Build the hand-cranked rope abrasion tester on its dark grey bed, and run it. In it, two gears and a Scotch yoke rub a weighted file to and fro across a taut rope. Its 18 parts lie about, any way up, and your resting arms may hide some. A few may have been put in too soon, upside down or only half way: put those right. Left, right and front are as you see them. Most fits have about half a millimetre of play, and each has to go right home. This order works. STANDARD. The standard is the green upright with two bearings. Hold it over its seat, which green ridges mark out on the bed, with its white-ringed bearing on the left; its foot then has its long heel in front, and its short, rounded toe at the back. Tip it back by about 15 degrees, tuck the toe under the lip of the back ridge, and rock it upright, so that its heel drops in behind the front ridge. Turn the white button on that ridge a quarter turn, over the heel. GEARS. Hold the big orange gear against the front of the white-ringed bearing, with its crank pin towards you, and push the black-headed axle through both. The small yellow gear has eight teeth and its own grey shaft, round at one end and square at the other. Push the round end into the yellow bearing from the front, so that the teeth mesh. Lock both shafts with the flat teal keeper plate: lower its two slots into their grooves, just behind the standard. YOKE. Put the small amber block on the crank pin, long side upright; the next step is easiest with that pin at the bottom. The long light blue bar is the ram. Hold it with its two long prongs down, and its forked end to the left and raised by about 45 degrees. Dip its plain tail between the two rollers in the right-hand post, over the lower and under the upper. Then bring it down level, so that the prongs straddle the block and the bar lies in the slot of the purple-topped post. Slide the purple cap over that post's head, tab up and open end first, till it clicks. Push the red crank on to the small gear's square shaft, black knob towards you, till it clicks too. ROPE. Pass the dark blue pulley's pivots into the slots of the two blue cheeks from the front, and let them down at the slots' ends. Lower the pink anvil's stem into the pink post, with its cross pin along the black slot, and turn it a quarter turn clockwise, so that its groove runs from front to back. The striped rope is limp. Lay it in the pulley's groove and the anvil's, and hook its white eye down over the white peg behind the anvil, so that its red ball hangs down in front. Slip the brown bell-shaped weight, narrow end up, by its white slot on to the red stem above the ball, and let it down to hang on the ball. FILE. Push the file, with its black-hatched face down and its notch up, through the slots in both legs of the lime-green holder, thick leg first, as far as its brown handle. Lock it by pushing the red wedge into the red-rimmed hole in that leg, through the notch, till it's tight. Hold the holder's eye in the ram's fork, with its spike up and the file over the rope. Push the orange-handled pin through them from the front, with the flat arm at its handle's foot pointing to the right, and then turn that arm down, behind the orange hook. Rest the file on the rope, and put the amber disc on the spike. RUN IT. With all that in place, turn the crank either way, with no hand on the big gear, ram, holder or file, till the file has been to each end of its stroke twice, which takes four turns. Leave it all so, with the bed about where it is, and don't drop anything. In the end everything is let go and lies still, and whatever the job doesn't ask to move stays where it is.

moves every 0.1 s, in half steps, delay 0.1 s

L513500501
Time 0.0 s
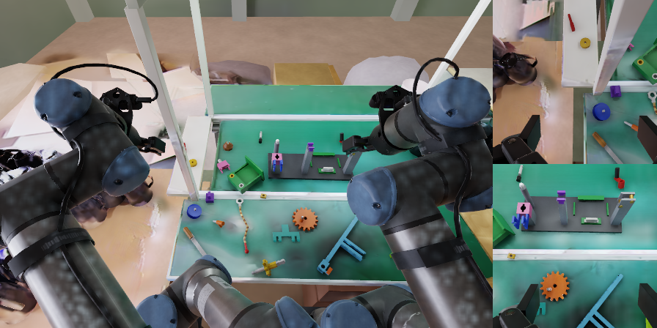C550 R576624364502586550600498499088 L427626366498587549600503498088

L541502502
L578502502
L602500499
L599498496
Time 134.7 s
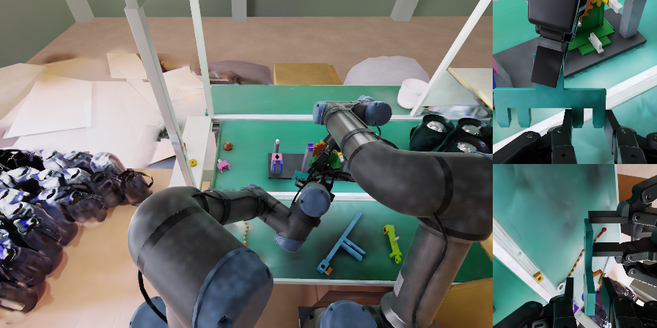C550 R556684393440565453474429435010 L560692382526572564588509454032

R500498498500500500488
R500498498500500500493
R500498498500500500493
R500498500500500500493
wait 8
L498500500500500500514
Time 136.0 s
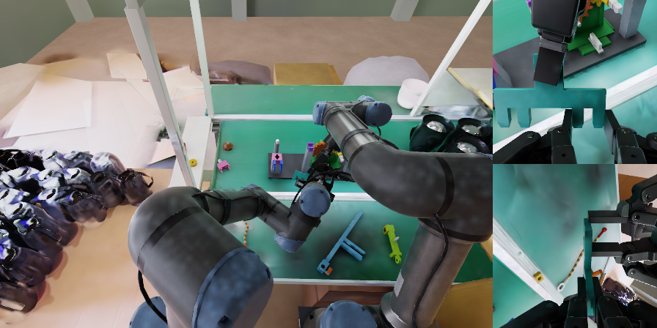C550 R556684393440565453474429435007 L560692382526572564588509454032

L498500500500500500512
L498500500500500500512
L498500500500500500507
hold
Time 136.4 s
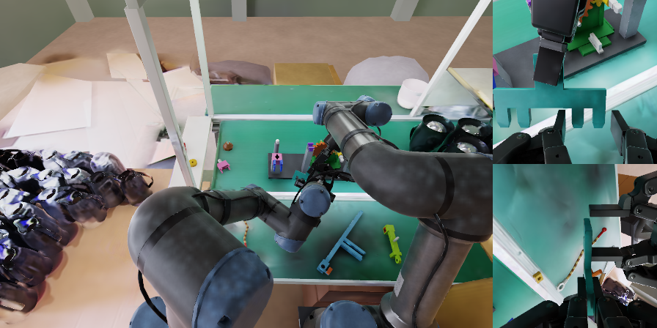C550 R556684393440565453474429435007 L560692382526572564588509454044

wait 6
L496486489
L491474477
L485454458
L481446449
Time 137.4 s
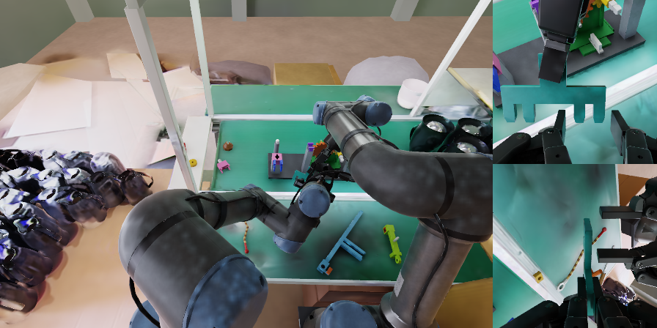C550 R556684393440565453474429435007 L559688379526572564588509454044

L486460462
L494484483
hold
hold
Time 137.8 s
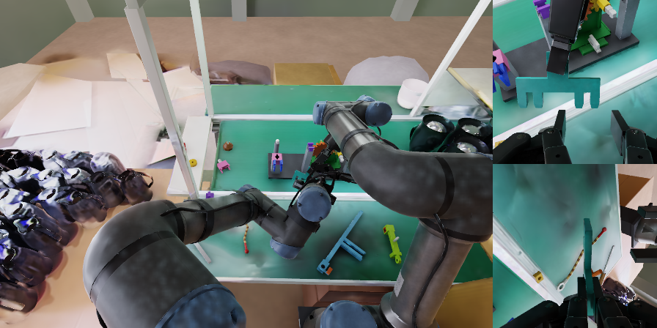C550 R556684393440565453474429435007 L557683374526572564588509454044

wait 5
L456498505
L379496507
L347496503
L400496500
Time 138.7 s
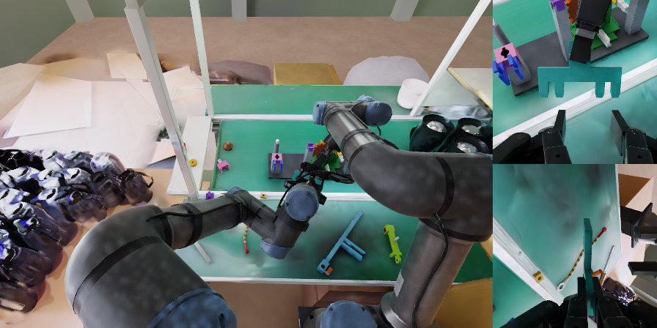C550 R556684393440565453474429435007 L539683375526572564588509454044

L471498498
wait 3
L499490513500498498500
L493462546499490496500
L485422593496480491500
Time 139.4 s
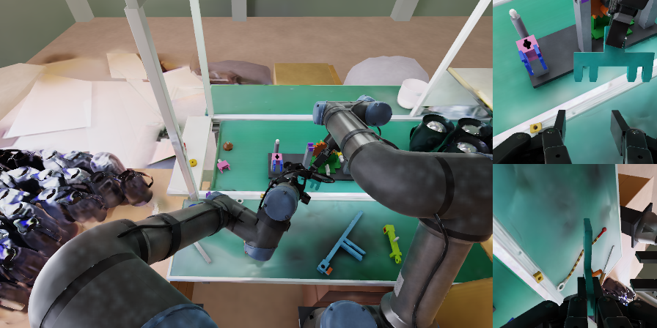C550 R556684393440565453474429435007 L537679379525572565590508457044

L470384629495472487500
L452358643492468483500
L438346635492468483500
L432348616493468485500
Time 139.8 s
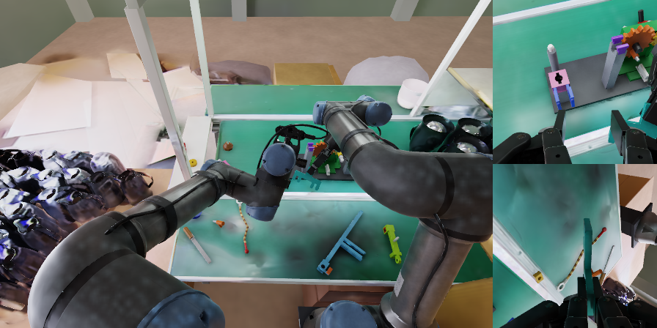C550 R556684393440565453474429435007 L530658401520573565596499473044

L436372587495474487500
L454412553498482492500
L476458523499492496500
L493488506
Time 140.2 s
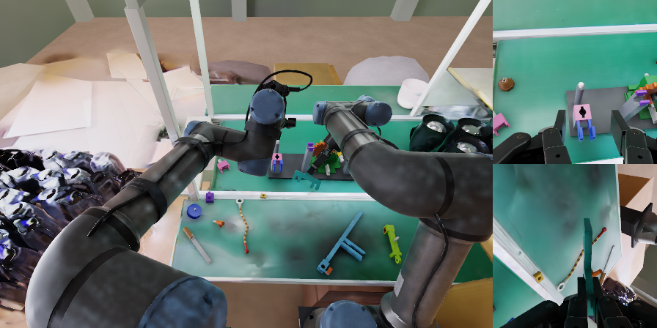C550 R556684393440565453474429435007 L521640413515574566599493485044

hold
hold
hold
L504500507497498496500
L519500523489494486500
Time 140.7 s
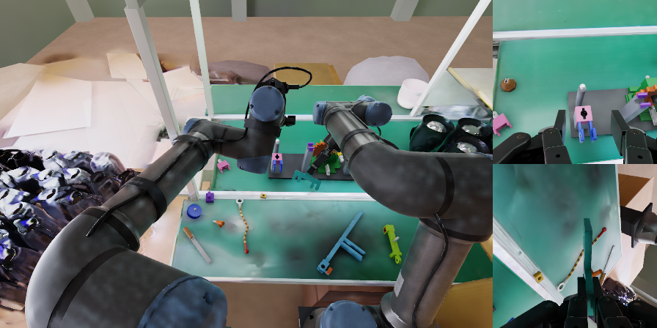C550 R556684393440565453474429435007 L521640413516574565599491486044

L538500547476490472500
L555502568463482459500
L564502581453476451500
L567500586443468444500
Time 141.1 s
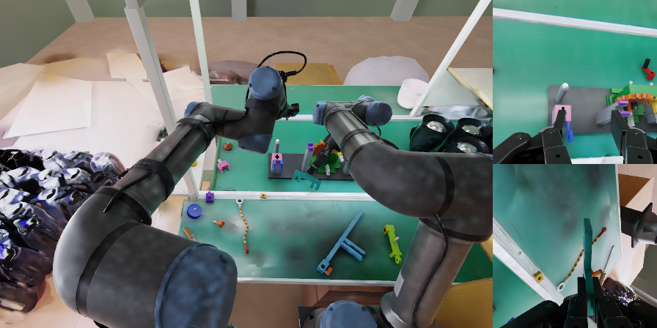C550 R556684393440565453474429435007 L530640423527581552595469499044

L564496589437462442500
L559490586430458441500
L549486580431458445500
L539480569434460450500
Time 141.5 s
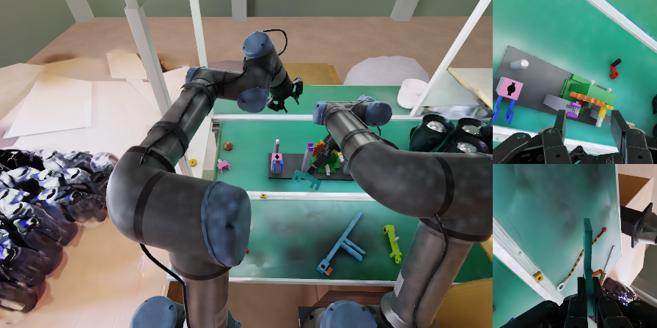C550 R556684393440565453474429435007 L542638440550583524570445544044

L527482560442464459500
L518484545453472469500
L510490529469482480500
L505496513486492491500
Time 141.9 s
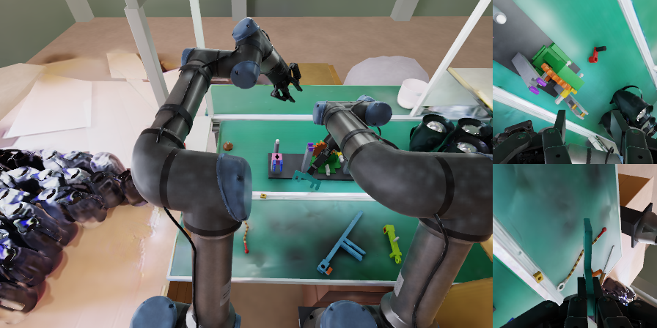C550 R556684393440565453474429435007 L545635447562578512552448568044

L501502504
hold
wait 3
R517496523514492497493
R565480587549476490493
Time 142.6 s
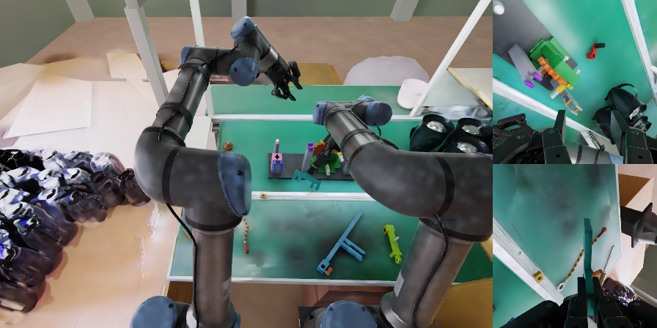C550 R556684393441566454474430433007 L545635447563577511550449570044

R627446666589458475493
R674408717610448461493
R621428648573466470493
R612418626561472469493
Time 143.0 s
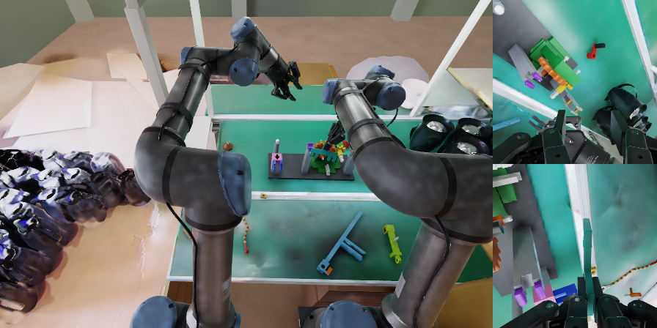C550 R580671425465593487489482402007 L545635447563577511550449570044

R581434585540482477493
R569442574535486480493
R520488518507498494493
hold
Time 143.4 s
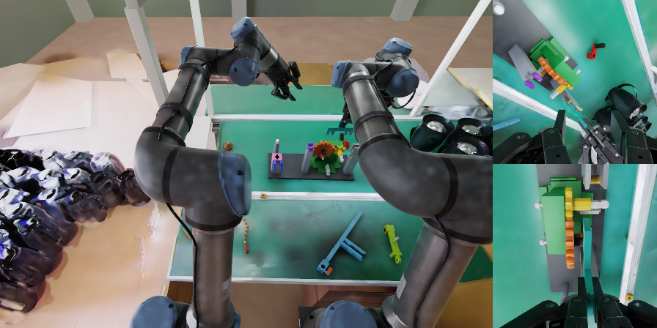C550 R590662435475597502496501400007 L545635447563577511550449570044

hold
hold
R501528524
R503588573
R504644616
